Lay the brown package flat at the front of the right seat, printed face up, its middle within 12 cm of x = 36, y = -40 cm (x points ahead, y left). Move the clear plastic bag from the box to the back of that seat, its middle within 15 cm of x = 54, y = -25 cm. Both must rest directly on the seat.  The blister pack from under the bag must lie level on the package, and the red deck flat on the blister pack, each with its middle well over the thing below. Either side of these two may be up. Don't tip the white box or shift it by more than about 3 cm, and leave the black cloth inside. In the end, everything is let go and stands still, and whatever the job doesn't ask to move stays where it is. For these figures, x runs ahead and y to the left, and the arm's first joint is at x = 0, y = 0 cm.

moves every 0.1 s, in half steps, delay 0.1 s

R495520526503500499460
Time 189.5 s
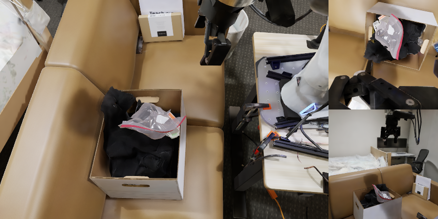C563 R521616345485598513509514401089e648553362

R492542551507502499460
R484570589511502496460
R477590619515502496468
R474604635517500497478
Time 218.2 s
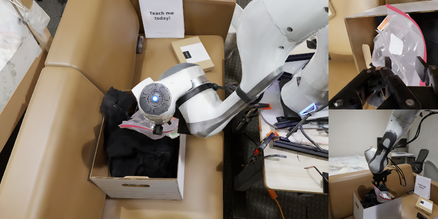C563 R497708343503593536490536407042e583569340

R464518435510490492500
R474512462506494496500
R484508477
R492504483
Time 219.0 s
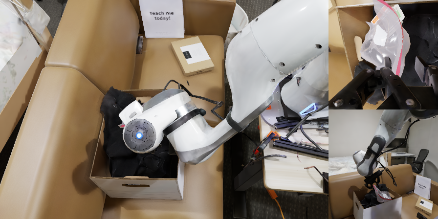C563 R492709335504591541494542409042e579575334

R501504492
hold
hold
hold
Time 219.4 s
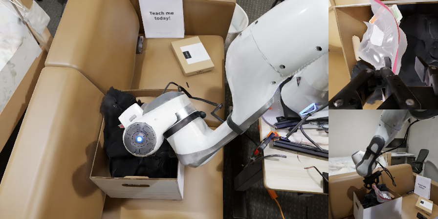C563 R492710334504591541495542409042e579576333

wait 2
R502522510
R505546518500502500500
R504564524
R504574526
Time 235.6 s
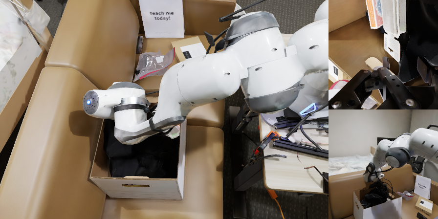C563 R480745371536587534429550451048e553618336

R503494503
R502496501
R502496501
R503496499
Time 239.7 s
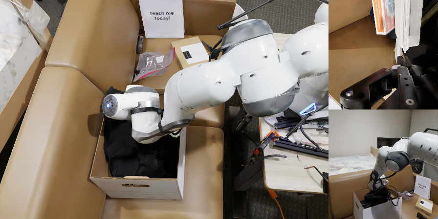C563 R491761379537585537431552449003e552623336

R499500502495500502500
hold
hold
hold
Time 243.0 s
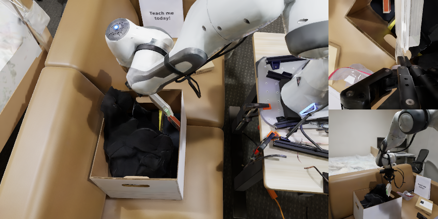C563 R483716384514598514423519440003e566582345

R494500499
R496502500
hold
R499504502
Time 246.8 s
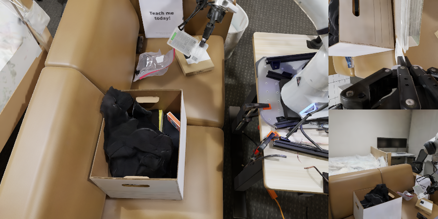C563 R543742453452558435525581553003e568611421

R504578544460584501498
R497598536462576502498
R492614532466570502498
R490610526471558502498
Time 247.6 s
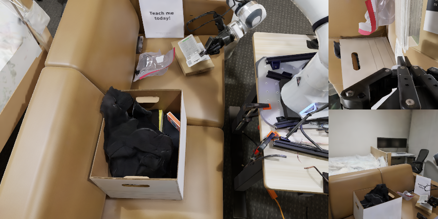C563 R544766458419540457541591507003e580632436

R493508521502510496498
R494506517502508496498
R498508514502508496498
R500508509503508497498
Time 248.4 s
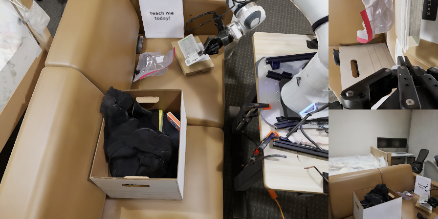C563 R543767461418541460543590505003e581633436

R502498496
R500496496
R499496497
R498496499
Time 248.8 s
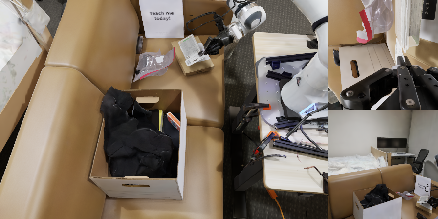C563 R544767461418541461543590505003e581633436

R500496500
R500496500
R499506506
R500518513499498502498
R500526513
R500532513
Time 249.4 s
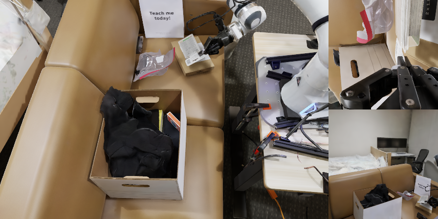C563 R543767462418541461542590506003e581633437

R502540510
R502544505
R503538503
R501532503e516534507
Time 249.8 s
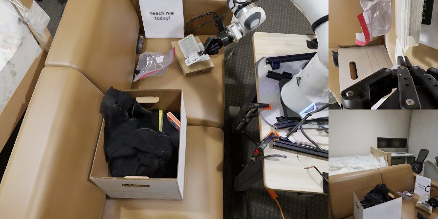C563 R543769463417541461542591506003e582635437

R511536505497498501528
R523542508497498501528
R535548509497496501525
R542552508497496501516
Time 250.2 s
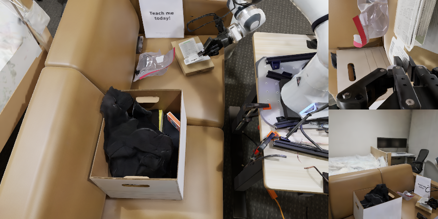C563 R545772464417541463542591505022e585638438

R547544508497494501508
R552534506497492501500e546542519
R552524506497490501500e546532519
R551516508497492501500
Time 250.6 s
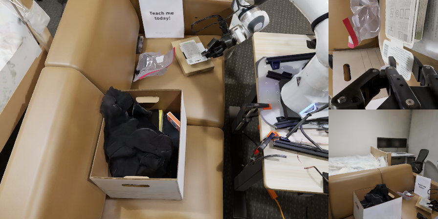C563 R551775466417541463542591505030e589641441

R537516506497492501500
R523516497497492501500
R509516489496492500500
R503518484496490500500
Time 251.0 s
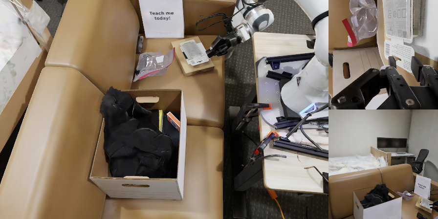C563 R555775469416541464542591505030e592641442

R503518484496490500500
R505518485496492500500
R505516489496494500500
R504512491
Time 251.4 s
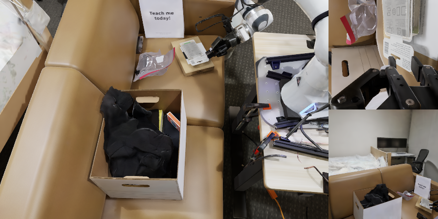C563 R555777467417541462542590506030e593643442

R503504497
hold
R503494503
R502492505
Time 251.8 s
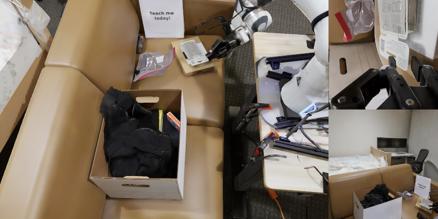C563 R555778466418540460541591506030e593645442

R503494503
R502496501
hold
hold
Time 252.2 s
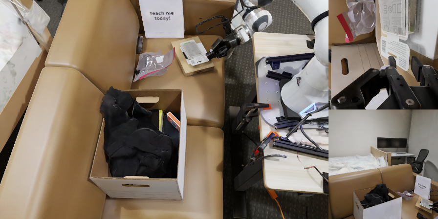C563 R556778467417540460541591505030e593644442

hold
R508484501
R515470505
R517434506
R513402506
R492366488510484502512
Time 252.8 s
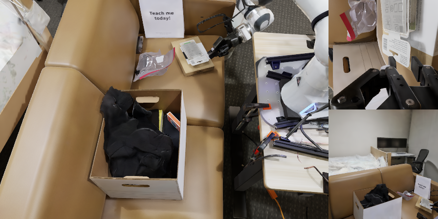C563 R558773468417539459541591504030e593640442

R473342468519468502512
R444350439531444505509e430346457
R422368416541428507500e414356437
R411386402545418512500
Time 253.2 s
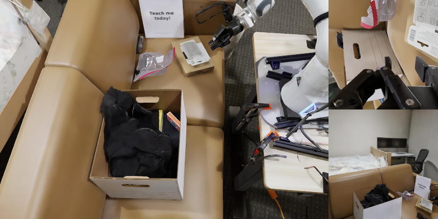C563 R553753465427541445535591521042e586626439

R412406398550414512500
R421420398552414515500
R427426401552412517500
R434430399549412522500
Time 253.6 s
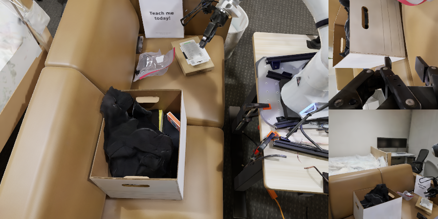C563 R539740450453550427513586550042e574611427

R437434401547412526500
R443440399544412529500
R446444396541412532500
R449450391537410534500
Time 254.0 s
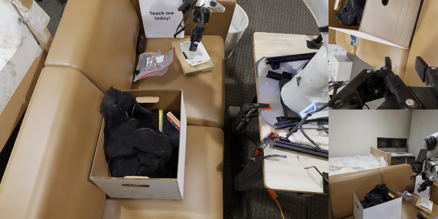C563 R529731435482561423477574563042e565601412

R449454389534408535500
R448458386534408537500
R447462384531408538500
R446466383526406540500
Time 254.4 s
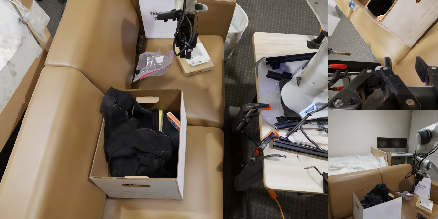C563 R520725420508571430440559554042e561592396

R446470383523406541500
R446476387520406542500
R445482389519404541500
R445488389515404540500
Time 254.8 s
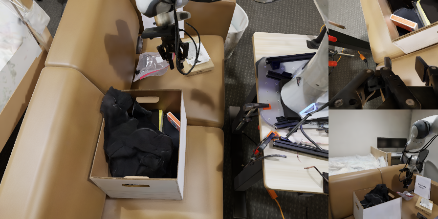C563 R511721403525581447413543524042e560586382

R444492391512402541500
R442496390510402540500
R441498392509402539500
R445512394507402538500
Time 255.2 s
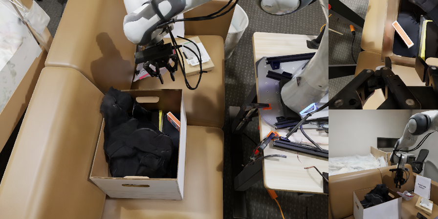C563 R502721388533588467406528481042e561583370

R450526394508400536500
R477574415506418531500
R503616435504434526500
R530644468501458516500
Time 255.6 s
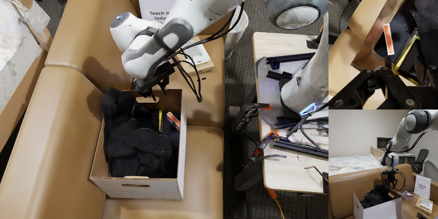C563 R497728373530594484418516445042e560585362

R545660494499474511500
R540640505499486506500
R526614501495492506500
R508568493494494508500
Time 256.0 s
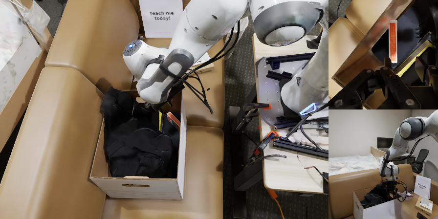C563 R505749374531595489424518438042e555593360

R492532488492496507500e490520498
R483510484493496510500
R479500484494496508500
R484500486494496508500
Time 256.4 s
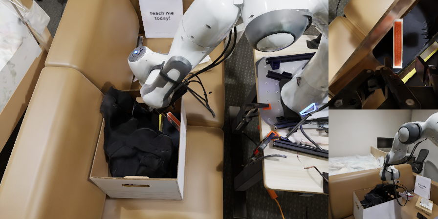C563 R506753374530595488424516438042e553596360

R486502487495496506500
R492502490498496505500
R494502493
R498502495
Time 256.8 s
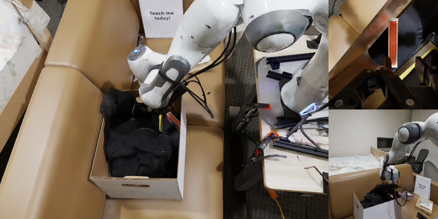C563 R504753373528595487424513436042e553596360

hold
R504502502
R505502504
R505502504
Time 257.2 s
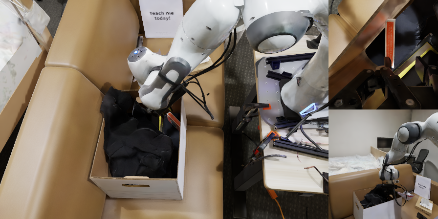C563 R504753372527595487424513436042e553596359

R505502504
R503500503
hold
hold
hold
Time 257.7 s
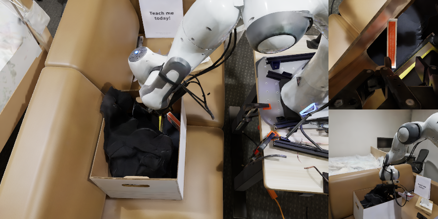C563 R504753373528595487424513436042e553597359

hold
R506516501
R513534500
R520550500
R522560499
R520562494
R515558491
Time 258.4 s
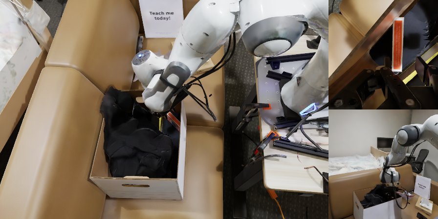C563 R508760374528595488425514436042e552600359

R509552491
R502548490
R498546490495502502500
R498548490495502502500
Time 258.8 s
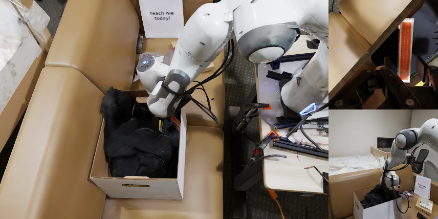C563 R510767374528595489425515436042e550605359

R498538490495502502500
R497526492
R496516489496502500460
R494510489496502500460
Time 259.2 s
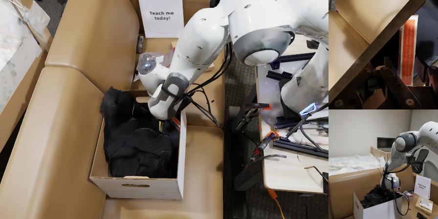C563 R511770374527596489425514436039e549608359

R494508489494502499461
R494506489496502500470
R499506493496502498480
R502506496496502498482
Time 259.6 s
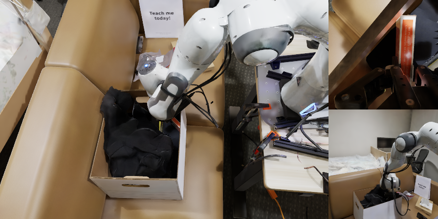C563 R510771373526596488424513436019e549608360

R502506496499500497482
R502504496499500497482
R502504496
R502504496
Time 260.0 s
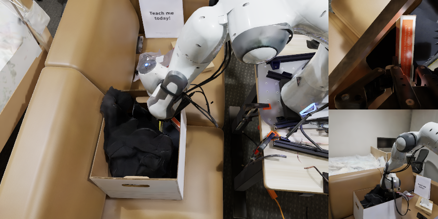C563 R510771373527595487424512436018e549608361

R502504496
R502504496
R502504496
R502504496
R502504496
R502504496
R502504496
R502504496
R502504496
R502504496
R499494497
R498482499
R496472500
R493462501
R491450500500500500490
R487436500
R476406500
R466374498
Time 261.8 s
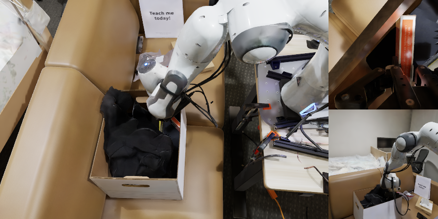C563 R510770373527595486424512436018e549606361

R453338496
R443308494
R438286492
R454282490
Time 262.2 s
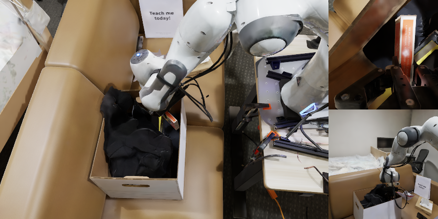C563 R500752373525596485425510435018e553597361

R469290501504510495490
R477298512503516493490
R499334546500544485490
R512370576495566478490
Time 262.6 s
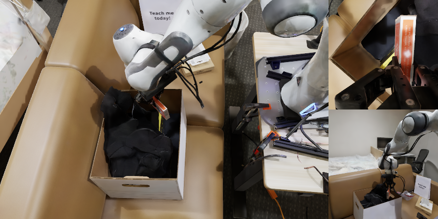C563 R492726374525595482421510440018e560585362

R528418603492584474490
R535454612488594473490
R538476614486600474490
R535486606485600471490
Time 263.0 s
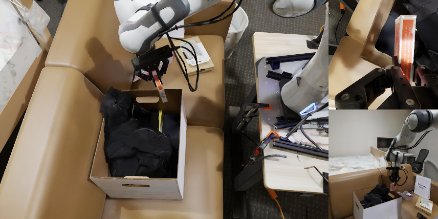C563 R497717391525590466404518477018e562581371

R532494603483600470490
R531498600483598470490
R533502601480598471490
R537506602478598470490
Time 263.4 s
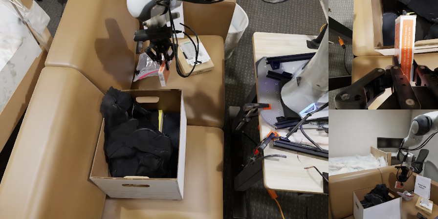C563 R503718408514584447407530522018e562584383

R540510604477598470490e498534572
R543514608474598471490e501538575
R548520607471596472490
R550524608469594471490
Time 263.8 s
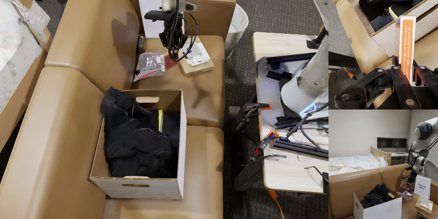C563 R511723425494576435432544558018e562589396

R551528609467594472490
R552528612466594473490
R552534614465594475490
R553536616462594476490
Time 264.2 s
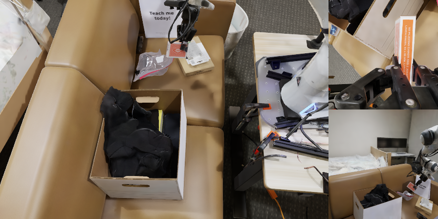C563 R521730442470567432469560574018e566597410

R553544616458594481490
R554552619455592484490
R554560619453592487490
R554568619452590489490
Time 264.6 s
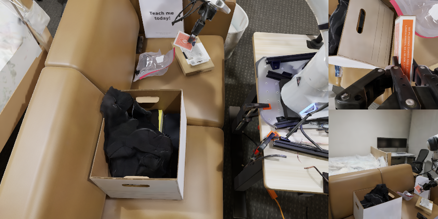C563 R531739460443558442508575566018e573607424

R541576607453586492490
R532582594454580495490
R514592570458572496490
R499602550460566497490
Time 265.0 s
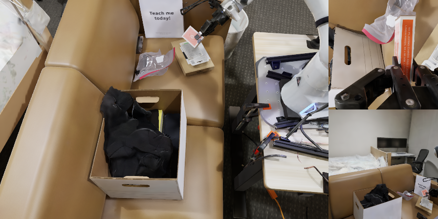C563 R540753474422549460534585540018e581620435

R489596534467554496490
R486588526472544494490
R486556520481528494490
R489524519487516494490
